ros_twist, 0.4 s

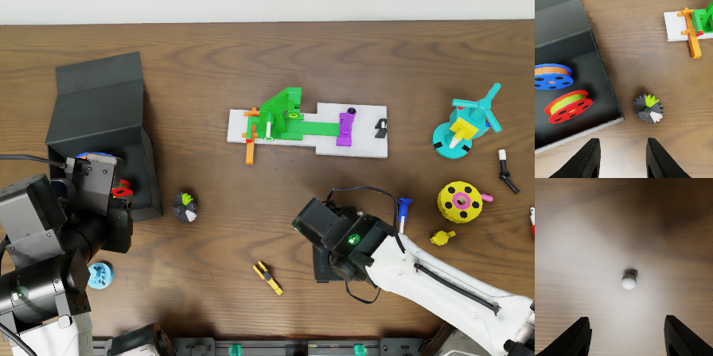R 161 -75 77, 4 1 -100, 3 -100 -1, 44. L 234 277 260, 65 -10 -75, -16 -99 -1, 27. Camera 42 40 915, 33 2 -94, 0 -100 -2

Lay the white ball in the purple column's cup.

right_twist: {linear: {x: -0.003, y: -0.001, z: -0.019}, angular: {x: -0.01, y: 0.02, z: 0.00}}
right_gripper: {position: 0.044}
left_twist: {linear: {x: 0.000, y: 0.000, z: 0.000}, angular: {x: 0.00, y: 0.00, z: 0.00}}
left_gripper: {position: 0.027}
